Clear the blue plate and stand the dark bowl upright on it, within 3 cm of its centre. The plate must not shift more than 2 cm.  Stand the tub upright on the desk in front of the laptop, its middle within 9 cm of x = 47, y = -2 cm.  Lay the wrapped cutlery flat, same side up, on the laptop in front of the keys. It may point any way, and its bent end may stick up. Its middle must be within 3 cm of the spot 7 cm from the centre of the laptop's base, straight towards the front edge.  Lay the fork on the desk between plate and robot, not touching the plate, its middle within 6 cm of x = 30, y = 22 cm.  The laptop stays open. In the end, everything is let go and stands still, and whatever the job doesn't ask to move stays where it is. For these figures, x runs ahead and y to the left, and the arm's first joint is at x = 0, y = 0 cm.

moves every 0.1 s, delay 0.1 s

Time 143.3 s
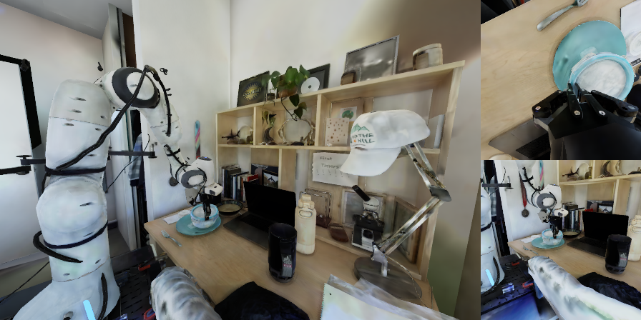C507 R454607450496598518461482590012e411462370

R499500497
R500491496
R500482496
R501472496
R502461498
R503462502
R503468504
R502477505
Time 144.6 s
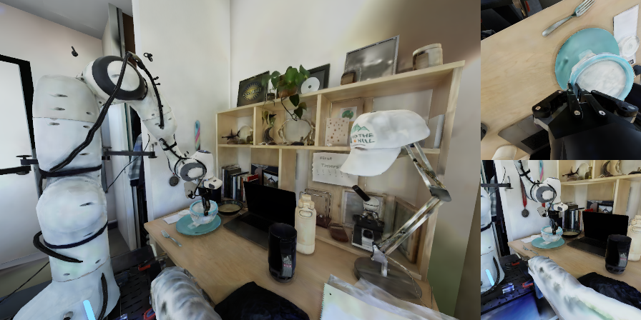C507 R454598448496598517461483590012e406459364

R502497504
R501500503
R501501502
R501502501
R501502501
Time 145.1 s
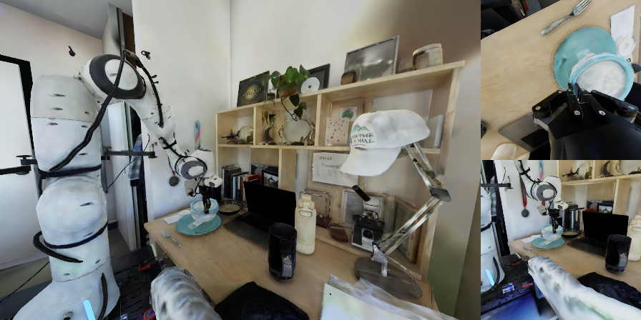C507 R454597448496598517461482590012e405459363

R501503501
R501503501
R501503501
R501502501
R501502501
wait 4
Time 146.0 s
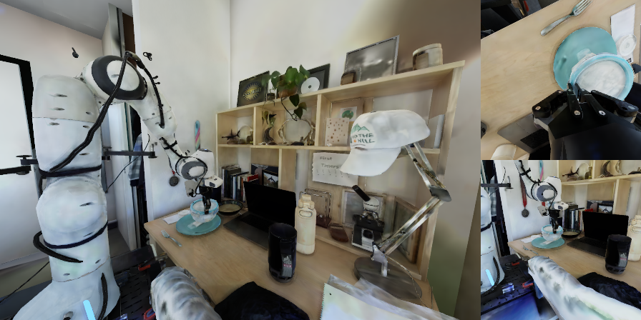C507 R454598449495598517461482590012e406459364

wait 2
R505498492
R509497485
R516495473498500499490
R520494462
R515493464498498499490
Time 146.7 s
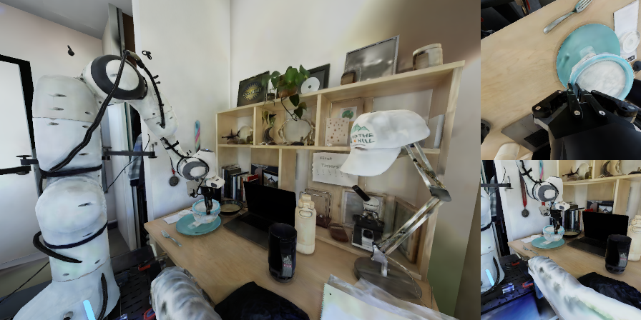C507 R459598445496599516463484591012e406459363

R515493460498497500490
R514493457497497499490
R515493454497497499490
R516494452497498499490
R517495451498498499490
